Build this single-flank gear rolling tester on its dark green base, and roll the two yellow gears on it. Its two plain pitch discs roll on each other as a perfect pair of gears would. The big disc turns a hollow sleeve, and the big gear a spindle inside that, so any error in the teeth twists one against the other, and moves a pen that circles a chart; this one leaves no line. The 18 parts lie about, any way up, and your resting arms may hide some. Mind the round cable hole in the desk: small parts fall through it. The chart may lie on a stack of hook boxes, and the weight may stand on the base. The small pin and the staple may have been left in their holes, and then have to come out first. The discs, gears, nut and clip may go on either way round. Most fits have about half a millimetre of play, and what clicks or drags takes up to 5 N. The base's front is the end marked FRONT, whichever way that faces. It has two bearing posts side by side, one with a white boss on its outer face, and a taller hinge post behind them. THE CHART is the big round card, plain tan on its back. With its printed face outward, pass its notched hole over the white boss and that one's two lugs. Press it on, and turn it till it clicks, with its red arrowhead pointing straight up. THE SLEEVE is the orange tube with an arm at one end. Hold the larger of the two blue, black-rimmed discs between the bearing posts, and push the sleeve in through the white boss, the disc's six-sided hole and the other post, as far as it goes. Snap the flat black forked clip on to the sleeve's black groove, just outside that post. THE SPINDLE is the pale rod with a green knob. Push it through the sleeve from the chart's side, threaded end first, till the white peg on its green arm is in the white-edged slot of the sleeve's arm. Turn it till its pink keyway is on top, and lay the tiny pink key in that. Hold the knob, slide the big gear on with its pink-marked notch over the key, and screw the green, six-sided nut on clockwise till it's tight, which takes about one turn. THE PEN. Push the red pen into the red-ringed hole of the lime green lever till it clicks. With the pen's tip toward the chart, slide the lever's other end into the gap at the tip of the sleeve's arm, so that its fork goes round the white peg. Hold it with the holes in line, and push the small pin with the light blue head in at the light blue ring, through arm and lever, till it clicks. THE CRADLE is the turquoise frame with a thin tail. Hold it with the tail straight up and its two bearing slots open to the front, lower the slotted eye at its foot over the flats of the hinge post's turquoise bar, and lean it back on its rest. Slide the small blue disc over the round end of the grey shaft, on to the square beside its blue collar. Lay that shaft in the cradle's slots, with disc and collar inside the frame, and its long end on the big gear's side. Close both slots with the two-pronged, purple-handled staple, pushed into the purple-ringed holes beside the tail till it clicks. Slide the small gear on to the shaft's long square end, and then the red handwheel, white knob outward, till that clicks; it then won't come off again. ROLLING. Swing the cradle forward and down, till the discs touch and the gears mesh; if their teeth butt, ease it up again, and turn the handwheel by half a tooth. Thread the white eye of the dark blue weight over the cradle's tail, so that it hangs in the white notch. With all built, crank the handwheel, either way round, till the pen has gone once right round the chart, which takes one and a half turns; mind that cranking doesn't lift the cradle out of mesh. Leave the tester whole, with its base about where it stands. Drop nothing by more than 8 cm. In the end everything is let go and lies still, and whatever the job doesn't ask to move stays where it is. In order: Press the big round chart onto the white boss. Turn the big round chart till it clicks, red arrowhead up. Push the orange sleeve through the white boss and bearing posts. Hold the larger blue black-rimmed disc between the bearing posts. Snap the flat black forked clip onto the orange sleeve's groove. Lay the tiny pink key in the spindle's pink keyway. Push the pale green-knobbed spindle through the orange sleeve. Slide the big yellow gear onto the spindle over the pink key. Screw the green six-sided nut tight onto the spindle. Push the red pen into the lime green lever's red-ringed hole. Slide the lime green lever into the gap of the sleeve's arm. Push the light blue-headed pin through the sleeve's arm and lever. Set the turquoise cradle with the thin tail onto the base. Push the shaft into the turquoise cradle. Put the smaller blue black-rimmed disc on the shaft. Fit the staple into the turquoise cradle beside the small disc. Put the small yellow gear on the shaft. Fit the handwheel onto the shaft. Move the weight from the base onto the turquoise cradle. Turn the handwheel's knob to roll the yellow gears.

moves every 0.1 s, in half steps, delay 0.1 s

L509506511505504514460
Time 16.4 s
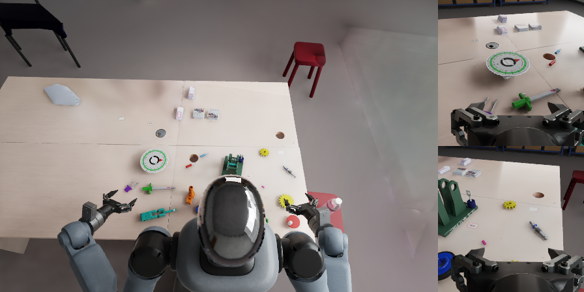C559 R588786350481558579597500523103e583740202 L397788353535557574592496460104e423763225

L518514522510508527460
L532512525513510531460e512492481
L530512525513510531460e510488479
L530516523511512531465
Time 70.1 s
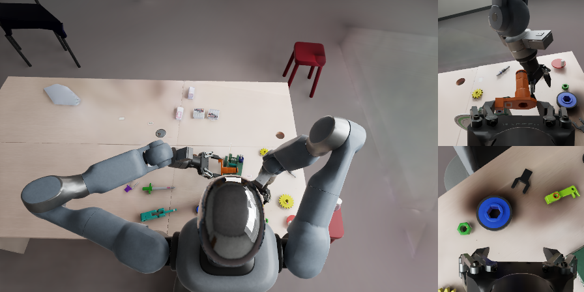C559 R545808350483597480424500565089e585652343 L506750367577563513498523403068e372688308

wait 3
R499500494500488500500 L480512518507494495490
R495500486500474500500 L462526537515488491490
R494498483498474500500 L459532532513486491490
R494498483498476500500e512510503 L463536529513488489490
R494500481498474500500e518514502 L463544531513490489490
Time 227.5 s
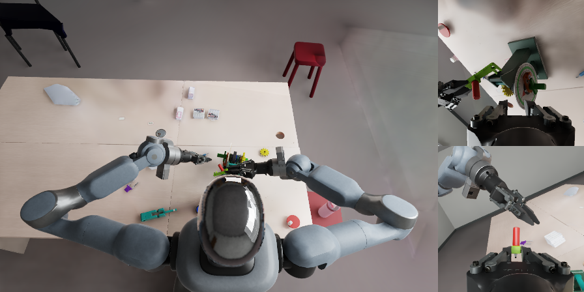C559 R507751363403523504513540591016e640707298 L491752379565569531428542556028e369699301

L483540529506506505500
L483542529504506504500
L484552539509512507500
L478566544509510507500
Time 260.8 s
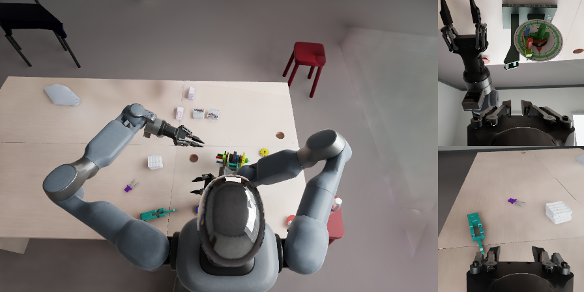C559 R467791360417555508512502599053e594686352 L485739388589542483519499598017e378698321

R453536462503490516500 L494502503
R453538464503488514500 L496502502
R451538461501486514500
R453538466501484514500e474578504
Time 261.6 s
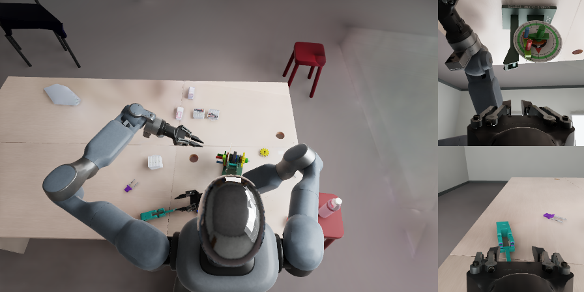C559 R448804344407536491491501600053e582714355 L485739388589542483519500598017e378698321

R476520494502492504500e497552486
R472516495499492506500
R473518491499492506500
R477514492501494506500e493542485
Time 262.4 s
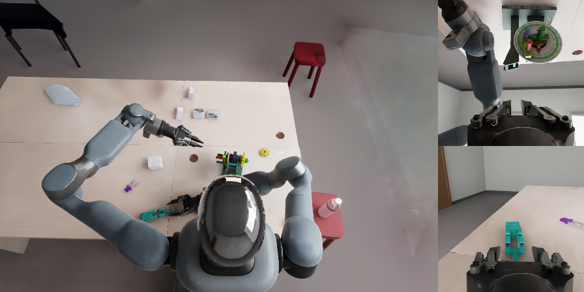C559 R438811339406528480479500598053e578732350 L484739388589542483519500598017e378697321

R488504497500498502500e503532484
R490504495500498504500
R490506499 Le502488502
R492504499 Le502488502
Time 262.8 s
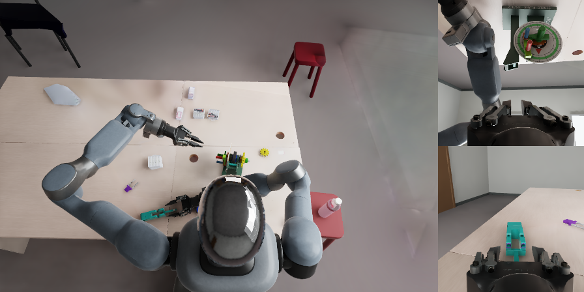C559 R436813338406526478477499597053e577736349 L485739388589542483519500598017e378696321

R494498497e501510494
Re505510494
hold
hold
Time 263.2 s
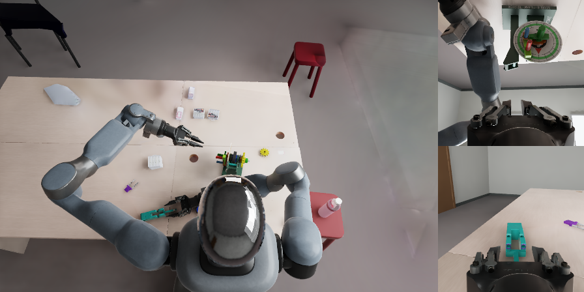C559 R435813338406526478477499597053e577738348 L485739388589542483519500598017e378695321

hold
hold
hold
hold
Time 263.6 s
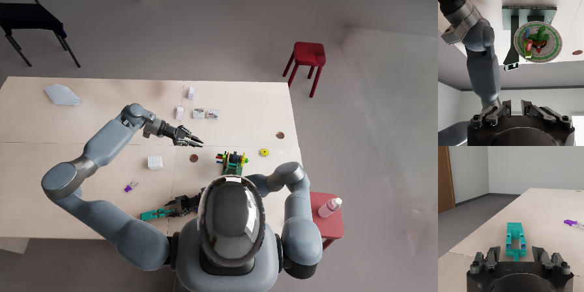C559 R435813338406526478477499597053e577738348 L484739388589542483519500598017e378695321

hold
R484504497500498500500
R472510493
R469510493
R476510496498500500500e490532483
R480506498e498534480
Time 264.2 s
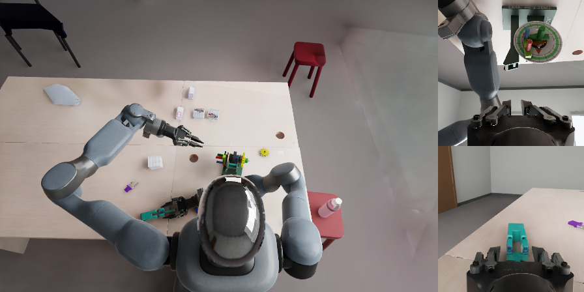C559 R431814336406526476475499597053e573740347 L484739388589542483519500598017e378695321

R484504499
R490506501
R488504499
R486504497e497522486
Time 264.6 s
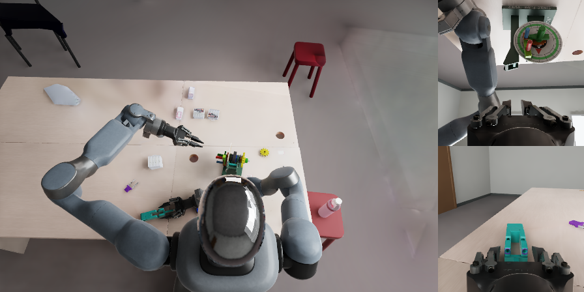C559 R428815336406526477476499597053e572744345 L485739388589542483519500598017e378695321

R486504495e498526482
R490502497
R498502502500500500460
R498500502500500500460
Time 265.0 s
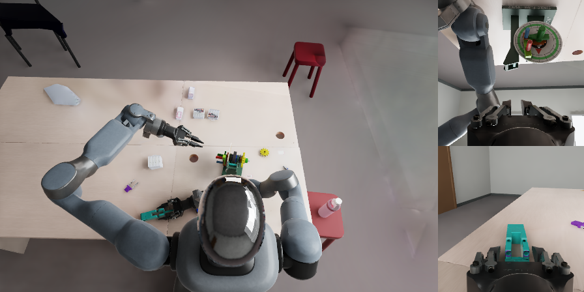C559 R426815336406526477476499597048e572747343 L485739388589542483519500598017e378695321

R498500500500500500460
R498500500500500500466
R498500500500500500466
R500500500500500500466
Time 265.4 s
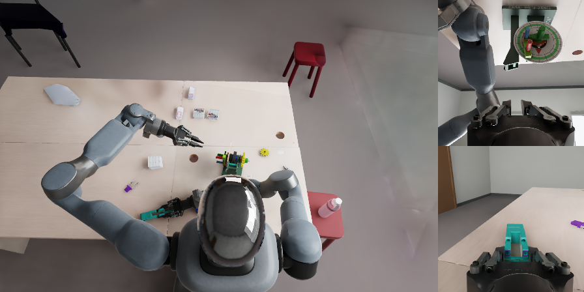C559 R426816336406526476475499597036e572747343 L485739388589542483519500598017e378695321

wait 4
R500468498502498500490
R502434498
R509430495520494504490e538476506
R517450488533488507490e538482502
R524466482534488505490
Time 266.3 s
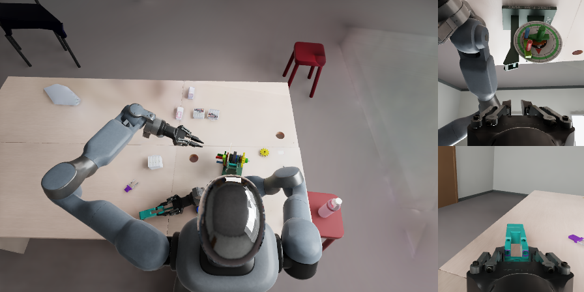C559 R427807336407528476473492596036e576743345 L485739388589542483519500598017e378695321

R525470486536488503490
R527470490536486501490
R529474493534486501490e532474503
R528472499536486501490e534478499
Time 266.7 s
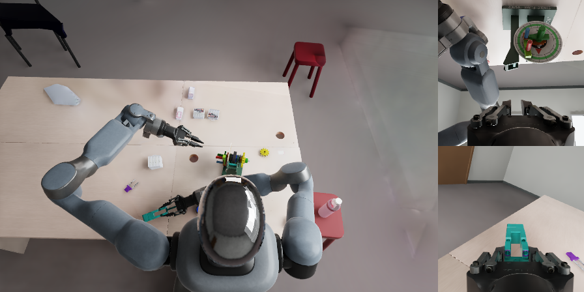C559 R432802333409532475465467588036e581737347 L485739388589542483519500598017e378695321

R528470501534486501490
R528466503536486501490
R531470507536486501490
R534472505534484501490
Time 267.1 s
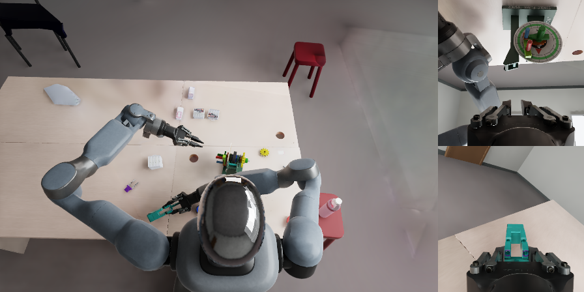C559 R439796335411539476456443569036e588730348 L485739388589542483519500598017e378695321

R533472509534484503490
R531470511534482505490e530472497
R533472509534482503490e533474493
R533468513534484505490
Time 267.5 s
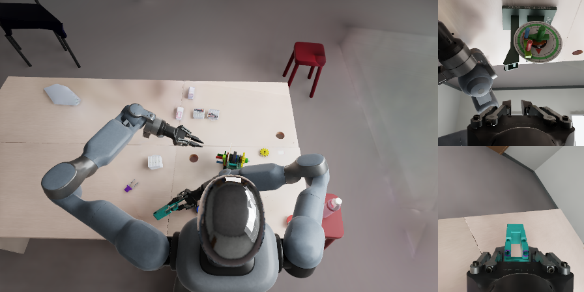C559 R445792337413544476450429549036e593723349 L485739388589542483519500598017e378695321

R533464513533482507490
R533466515533480507490
R533468517531480507490
R533470517531480509490
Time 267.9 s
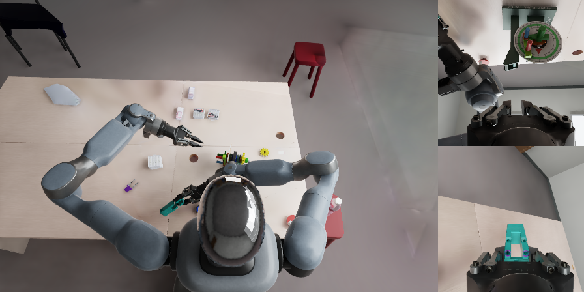C559 R453786340415547475449416519036e599716347 L485739388589542483519500598017e378695321

R535470517531480509490e529482487
R534468519529478509490
R530464521529478511490
R532466525529478511490
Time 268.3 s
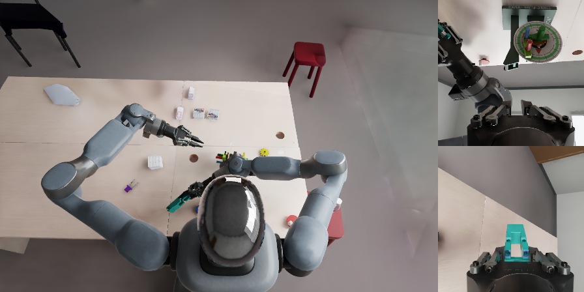C559 R459781342416547472452412495036e604712345 L485739388589542483519500598017e378695321

R534468525527478511490
R534468525527478513490
R534468525527476513490
R534468525525476512490e502452504
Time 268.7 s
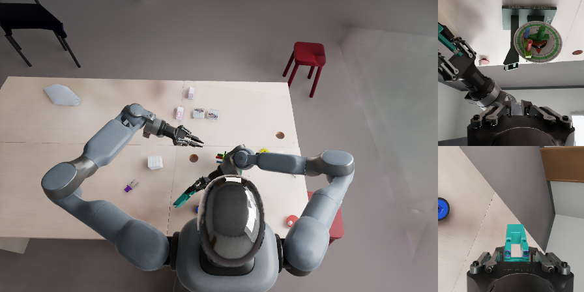C559 R467774347418546466465413465036e608708343 L485739388589542483519500598017e378695321

R531466529525476512490e497442508
R534472527527476509490
R534472523525476508490
R532470523525474510490e491452507
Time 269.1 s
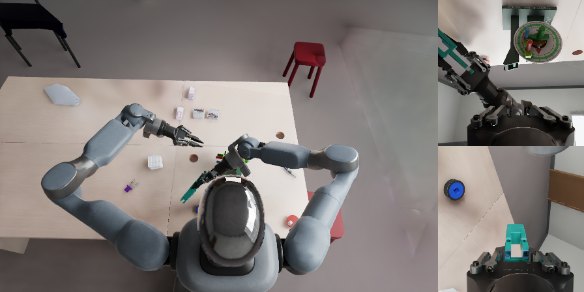C559 R472768351421546461479419446036e608701344 L485739388589542483519500598017e378695321

R534468527525474512490e483440510
R534472525525472508490
R534474525523472508490
R530472525523472508490
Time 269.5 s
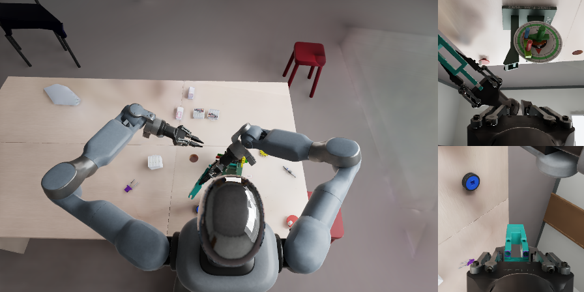C559 R480761354427548452502431428036e606691345 L485739388589542483519500598017e378695321

R532474525523474508490e477452508
R530472523523472508490e477452508
R534474523526470506490
R530474525524472506490
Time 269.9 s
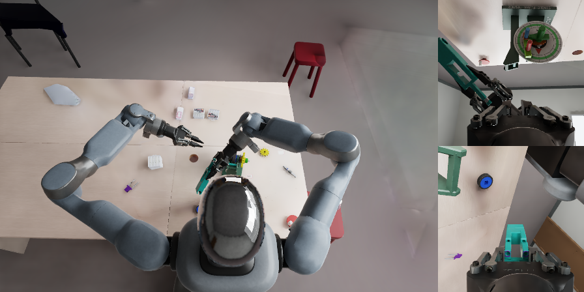C559 R487756358435553445523445420036e601683347 L485739388589542483519500598017e378695321

R530474523524472504490
R530474523524470504490
R528474523524470504490
R526476524524472502490
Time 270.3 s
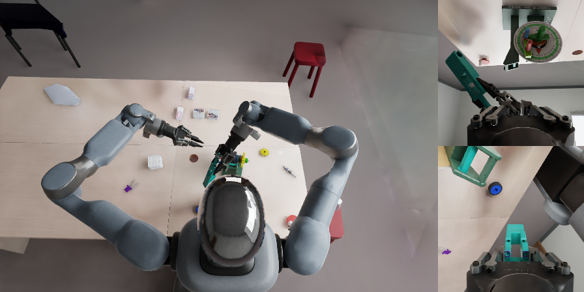C559 R494751362446560441543460419036e598678348 L485739388589542483519500598017e378695321

R528476521524470502490
R528476521526470502490e474454498
R526480523524470500490e472448495
R530482521524470496490
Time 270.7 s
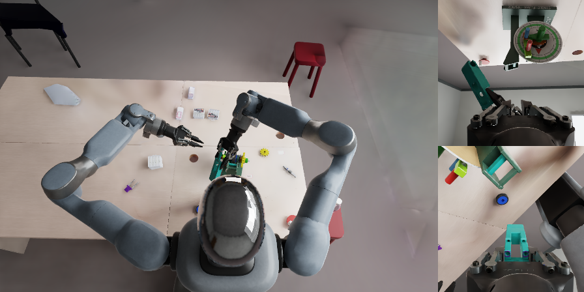C559 R500747366458570442561475425036e593670348 L485739388589542483519500598017e378695321

R530488523524472496490
R532488521524472496490
R532490521524470496490
R530492521524470496490
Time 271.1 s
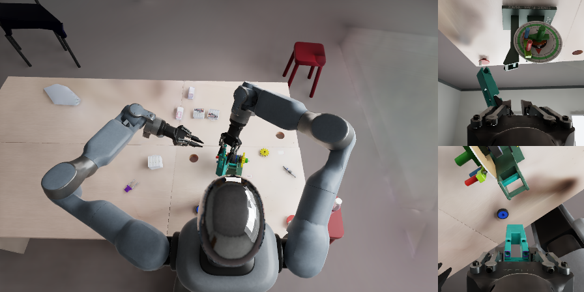C559 R505744370471580448577487437036e585657346 L485739388589542483519500598017e378695321

R528496523525470494490
R526500521524470496490
R524502518524470496490
R521504516522472498490
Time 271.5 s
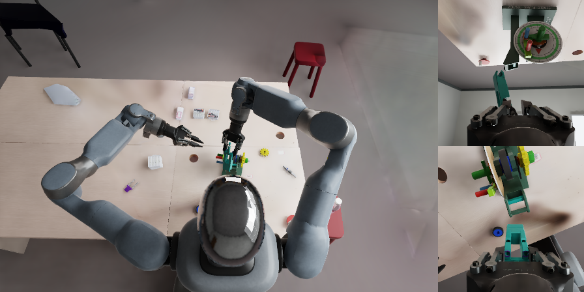C559 R512744375484590459588494454036e582651343 L485739388589542483519500598017e378695321

R517506514518476500490
R513506511512480499490
R511506509510484499490e499490494
R507506509510488501490
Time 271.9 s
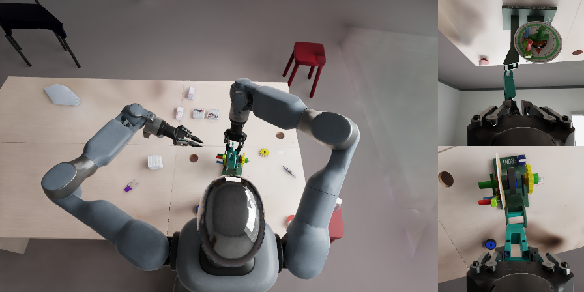C559 R515746379491594468595498469036e582649342 L485739388589542483519500598017e378695321

R509506507508488499490
R510508505506488499490
R509508507508490499490
R508504505506492501490
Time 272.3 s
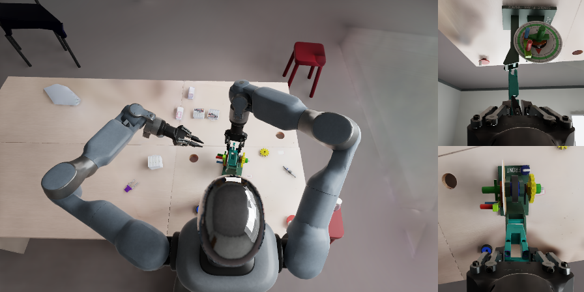C559 R517747381494596473597499477036e583648341 L485739388589542483519500598017e378695321

R504500500
hold
hold
hold
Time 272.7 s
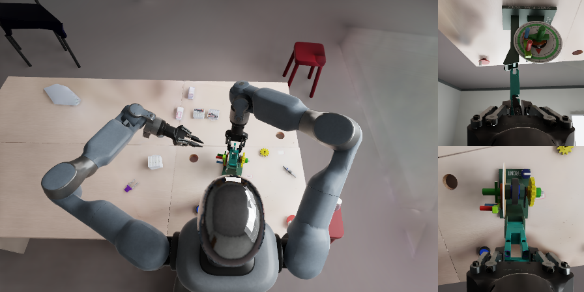C559 R517748381495597475598500480036e583648340 L485739388589542483519500598017e378695321

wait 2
R500510500
R502518500
R502516498500502500490
R502514498
R502510500
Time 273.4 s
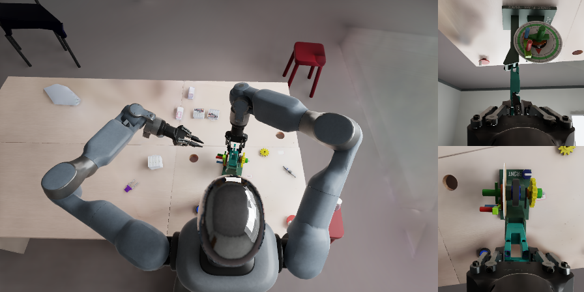C559 R517750381494597476598501480036e584648341 L485739388589542483519500598017e378695321

R502510498
R502510498e505514509
R500510498e507516509
R500510498
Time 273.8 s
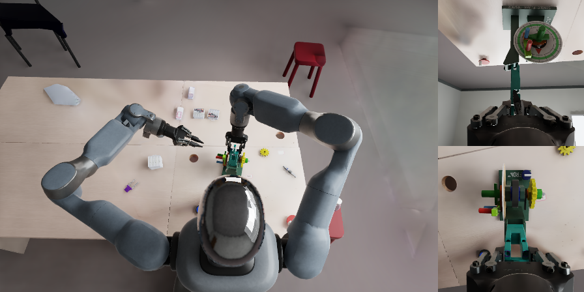C559 R518751381494597476598500479036e584649341 L485739388589542483519500598017e378695321

R498508498
R500508498
R500508500
R500510500
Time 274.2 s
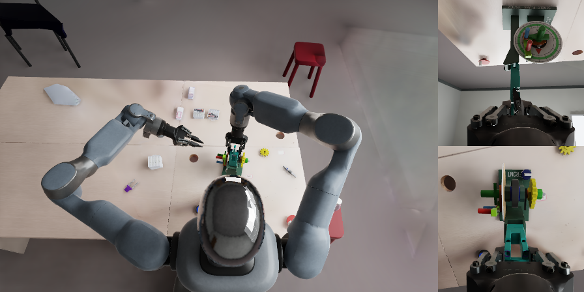C559 R518753381495597476598500479036e585651342 L485739388589542483519500598017e378695321

R500506500
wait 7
R500506500
R500510500
R500514500
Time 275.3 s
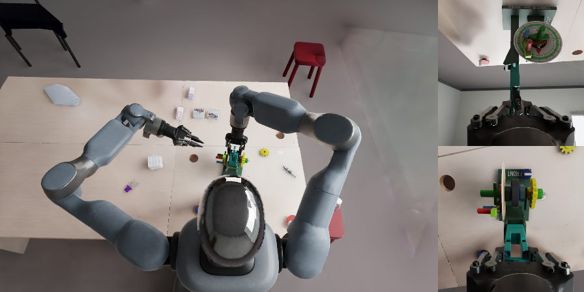C559 R518754381494597475598500479036e585651342 L485739388589542483519500598017e378695321

R500512500
R500510500
R500510500
R500506500
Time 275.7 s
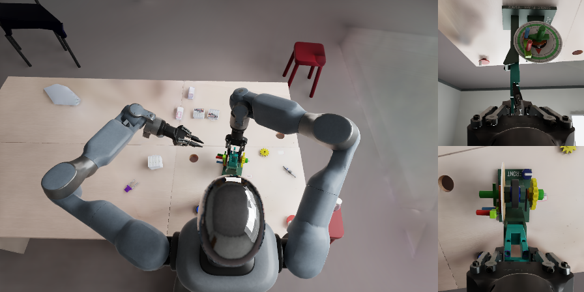C559 R518757381494597475598500479036e585652343 L485739388589542483519500598017e378695321

hold
hold
hold
R499500492514500495490
R496502484529500493490
